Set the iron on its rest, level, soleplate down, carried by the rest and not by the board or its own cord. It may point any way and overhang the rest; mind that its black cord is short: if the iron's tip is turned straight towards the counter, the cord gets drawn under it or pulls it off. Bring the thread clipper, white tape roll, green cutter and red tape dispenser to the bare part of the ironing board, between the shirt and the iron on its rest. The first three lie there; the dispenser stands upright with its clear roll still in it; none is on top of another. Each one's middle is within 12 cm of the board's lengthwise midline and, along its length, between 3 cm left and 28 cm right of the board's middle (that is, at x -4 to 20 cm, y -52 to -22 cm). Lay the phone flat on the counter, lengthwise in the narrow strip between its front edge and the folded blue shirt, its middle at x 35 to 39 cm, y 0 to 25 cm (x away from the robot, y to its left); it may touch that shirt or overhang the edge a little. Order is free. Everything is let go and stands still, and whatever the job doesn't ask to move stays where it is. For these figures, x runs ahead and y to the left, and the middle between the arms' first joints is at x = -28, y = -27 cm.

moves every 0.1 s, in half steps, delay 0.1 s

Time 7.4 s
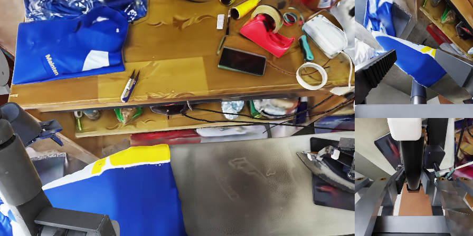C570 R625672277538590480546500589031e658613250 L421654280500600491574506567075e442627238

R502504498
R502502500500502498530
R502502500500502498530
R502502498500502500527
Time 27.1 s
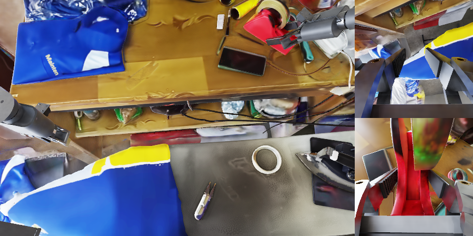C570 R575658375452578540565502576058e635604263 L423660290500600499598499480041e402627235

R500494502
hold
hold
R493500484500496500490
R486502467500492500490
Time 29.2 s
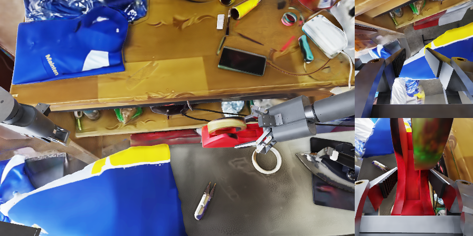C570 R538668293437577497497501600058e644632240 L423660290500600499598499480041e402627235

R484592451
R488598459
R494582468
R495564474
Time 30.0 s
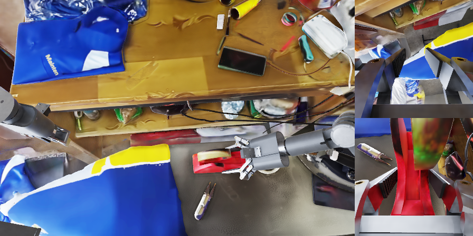C570 R536695283437578496496502600058e643643227 L423660290500600499598499480041e402627235

R500512498500500500518
R500504496500500500518
R500502500500502500516
R500502500498500500507
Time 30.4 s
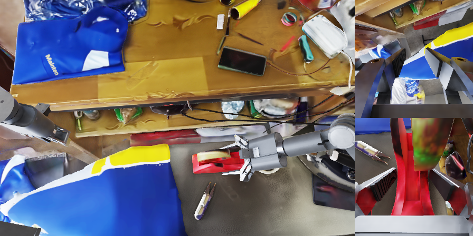C570 R535696283436577497496501600073e642643226 L423660290500600499598499480041e402627235

hold
hold
hold
hold
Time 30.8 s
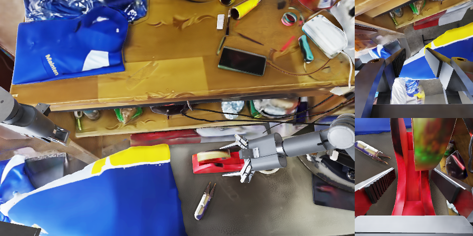C570 R535696283436577496496502600073e643643226 L423660290500600499598499480041e402627235

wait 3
R510484502
R520466505
R540440508
R554422507
R563418531502510496500
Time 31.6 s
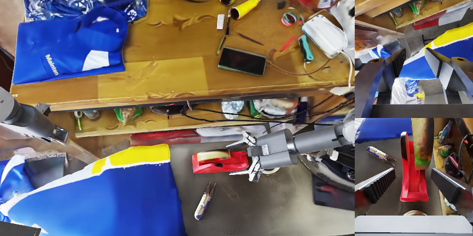C570 R542684283436577495496503600073e647640229 L423660290500600499598499480041e402627235

R567418553502520494500
R562428577500532494500
R557444597500540492500
R551448601500540492500
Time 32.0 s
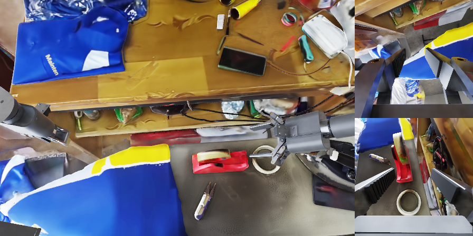C570 R555669298441580509519503598073e653633235 L423660290500600499598499480041e402627235

R547448600500542492500
R549450601500542492500
R551452601500542492500
R557462601494544492478
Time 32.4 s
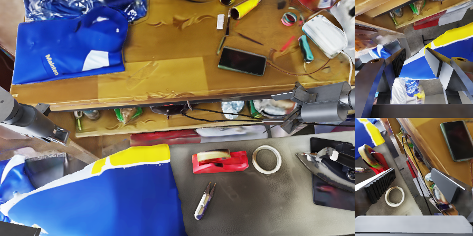C570 R568659322454585528554502584070e652625244 L423660290500600499598499480041e402627235

R561468599492546492478
R565476597490548492485
R567482595488548493500
R567486593490550494500
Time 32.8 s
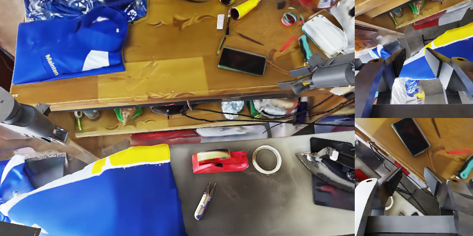C570 R582656340470589534579504561050e647617252 L423660290500600499598499480041e402627235

R570488592490550494500
R568488591488546493500
R564486591488546493500
R548486575490538496500
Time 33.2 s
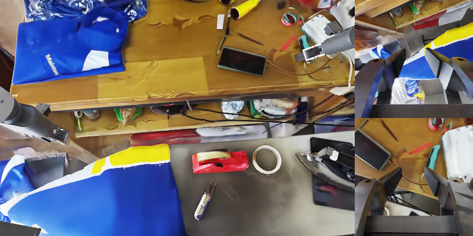C570 R598655360489593534596502527050e638606261 L423660290500600499598499480041e402627235

R539490558492530496500
R526492539496520498500
R511492523498510500500
R505496510
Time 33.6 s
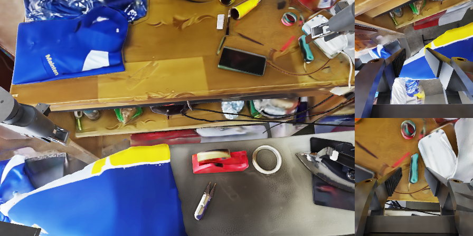C570 R605654369496595532599500512050e632595267 L423660290500600499598499480041e402627235

hold
hold
hold
R498518502
R498538504
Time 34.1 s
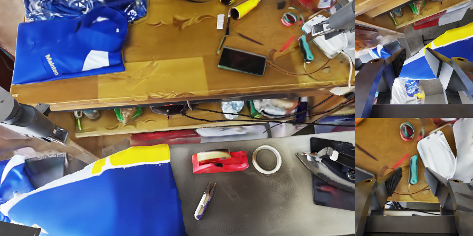C570 R605654370496595532599500511050e630594267 L423660290500600499598499480041e402627235

R496546506500502500500
R496550506
R496544502
R498540498
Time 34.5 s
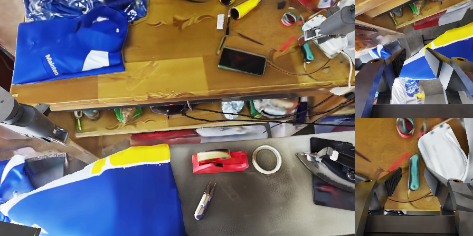C570 R604664371496594533600501510050e629596267 L423660290500600499598499480041e402627235

R500532498
R500526500
R500514500498500500460
R498504498498500500460
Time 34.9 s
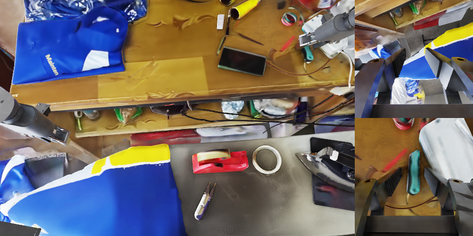C570 R604669371497595531600500510033e628597266 L423660290500600499598499480041e402627235

R498500500500500500462
R500494504502500500474
R502496498500500500474
R502500498500500500474
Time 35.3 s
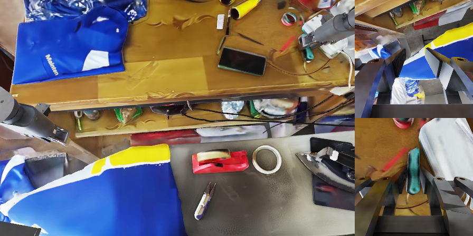C570 R604668371497595532600500510027e628597266 L423660290500600499598499480041e402627235

R500486500
R500470500
R498456500
R498446500
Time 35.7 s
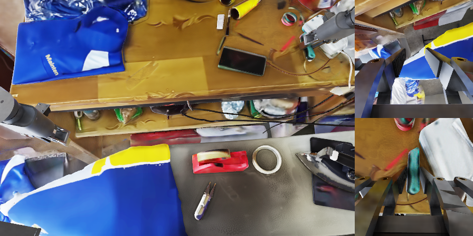C570 R604662370497595531600500510027e628595267 L423660290500600499598499480041e402627235

R498460500
R498474502
R500490500
hold
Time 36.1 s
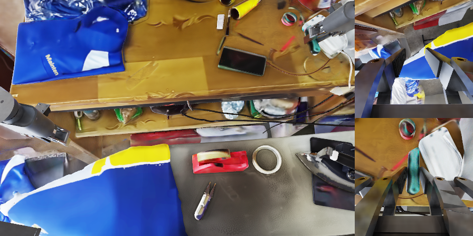C570 R603657370496595532600500510027e629594267 L423660290500600499598499480041e402627235

hold
hold
R491504484500504500490
R482506469500508500490
R461508438500512498490
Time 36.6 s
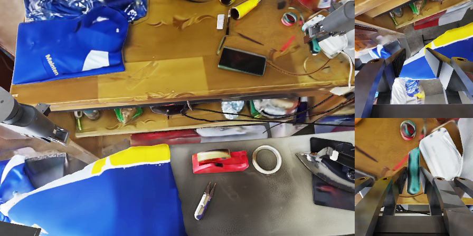C570 R601657367497595532600501506027e629598266 L423660290500600499598499480041e402627235

R444506413500518498490
R433508403500520500490
R427506396500522500490
R425504394500522500490
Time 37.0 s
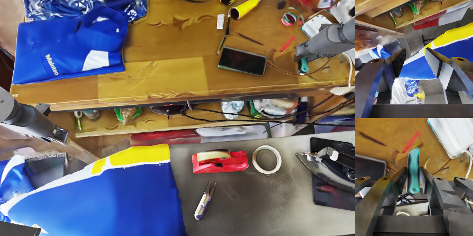C570 R587657344504595532599500485027e626611260 L423660290500600499598499480041e402627235

R425504394500522500490
R427506392500522500490
R429508392500522500490
R435516389500520500490
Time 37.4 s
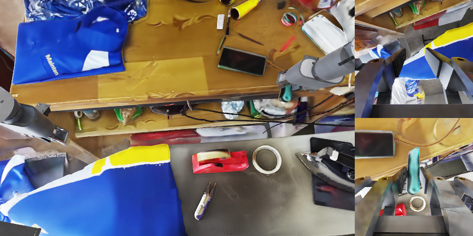C570 R575658324511595530595500468027e619619254 L423660290500600499598499480041e402627235

R440520385500518500490
R448528383500516500490
R452532381500516502490
R458538380500516502490
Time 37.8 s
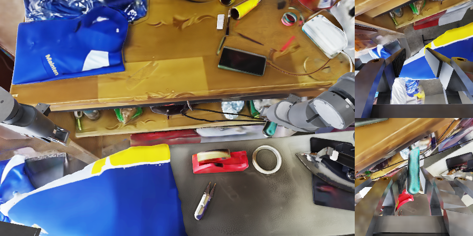C570 R564663300515595529588500453027e610629245 L423660290500600499598499480041e402627235

R460540380500514500490
R462540380498516500490e474536451
R462540380498516502490e476530453
R467554392500512500490
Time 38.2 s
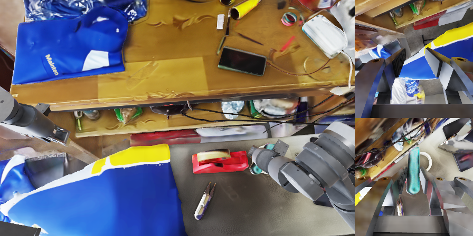C570 R557671275519594527581500441027e604638233 L423660290500600499598499480041e402627235

R467570400498508500490
R476580423
R487586447e524526463
R498568468e529514485
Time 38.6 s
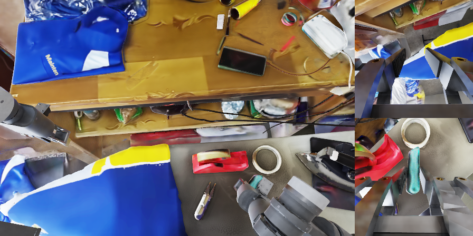C570 R551688258520595526579500438027e603645222 L423660290500600499598499480041e402627235

R505548484
R500534492
R502528494
R502516498500500500520e510498508
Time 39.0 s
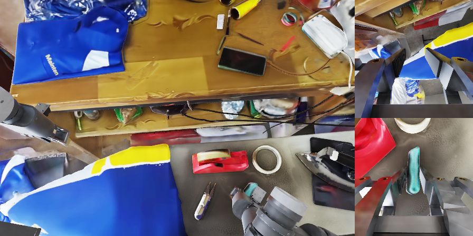C570 R551695256520595525579500438028e607646220 L423660290500600499598499480041e402627235

R502504498500500500520e505496512
R502498502502500498517
R500500500500500500505
hold
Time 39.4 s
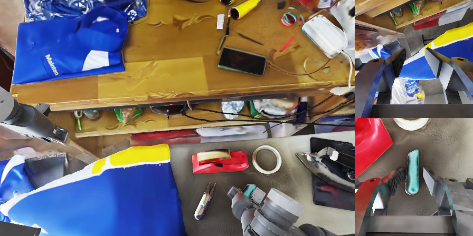C570 R552696256520595526579500438044e607646221 L423660290500600499598499480041e402627235

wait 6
R498480504
R498460510
R503428524
R508402532
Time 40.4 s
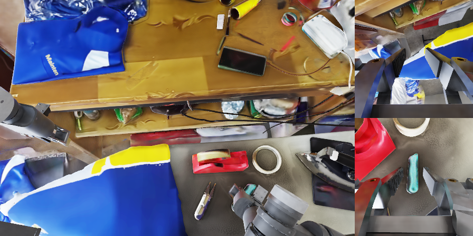C570 R553688258521595525579499438044e607643226 L423660290500600499598499480041e402627235

R517402561500488502500e512444585
R526412585498474502500e539436596
R540428614498464502500
R540446620496460504500
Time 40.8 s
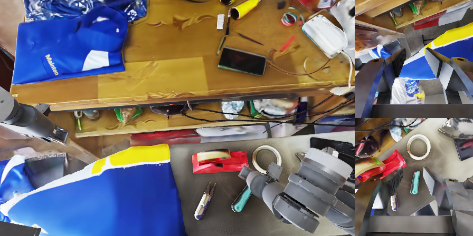C570 R557668276512596524591499460044e613631243 L423660290500600499598499480041e402627235

R544452620496462502500
R544452618496460502500
R536454622494458502500e561426557
R528456626494458502500e543422554
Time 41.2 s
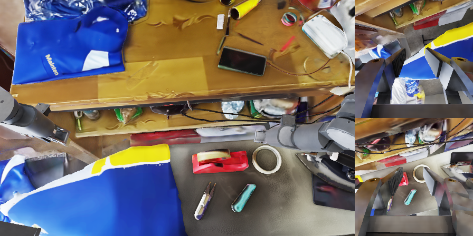C570 R563661298503598522599499490044e624620253 L423660290500600499598499480041e402627235

R510460627506462502530
R490468626514464507530
R468478619518464507520
R454484614522466509505
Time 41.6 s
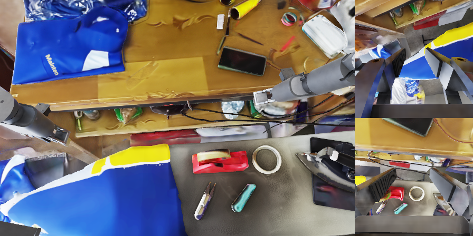C570 R559654328489594531597503525073e628608261 L423660290500600499598499480041e402627235

R445488607522466509500
R445490607520468507500
R445490605520466509500
R445490605520466509500
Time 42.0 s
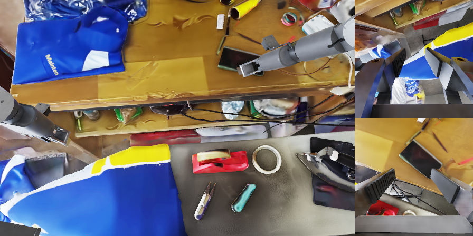C570 R549652349475588540588503548073e624604263 L423660290500600499598499480041e402627235

R456494586516474507500
R461492568512480507500
R474496547508486504500
R485498527504492504500
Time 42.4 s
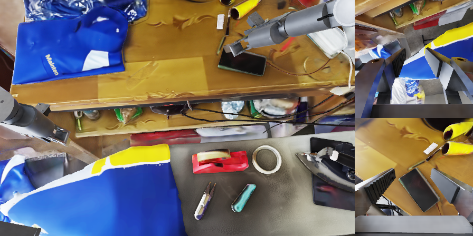C570 R541651365464583543578500563073e619600265 L423660290500600499598499480041e402627235

R493498512
hold
Re490504498
Re492504498
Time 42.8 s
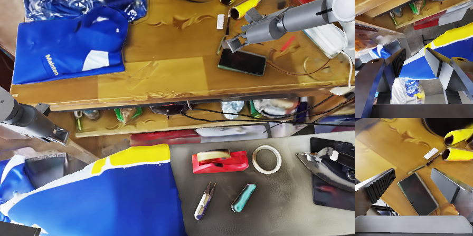C570 R540650367462582544576501564073e617599265 L423660290500600499598499480041e402627235

R496500498
hold
hold
hold
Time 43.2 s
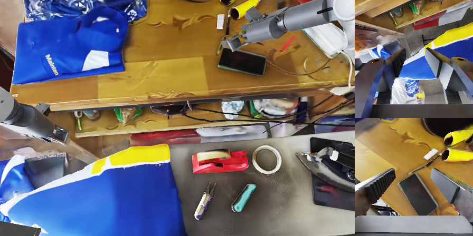C570 R540651367462582544576501565073e616600265 L423660290500600499598499480041e402627235

R498520504
R494538508
R488556507
R481566511498500498500
R481562511
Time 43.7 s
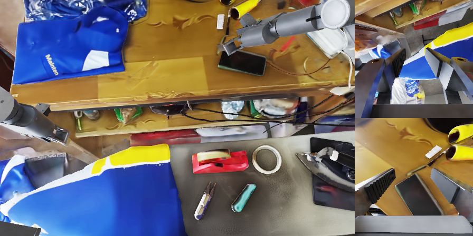C570 R537663369463582543576501564073e612601264 L423660290500600499598499480041e402627235

R480554509
R488540503
R494532496
R495518488498500498500
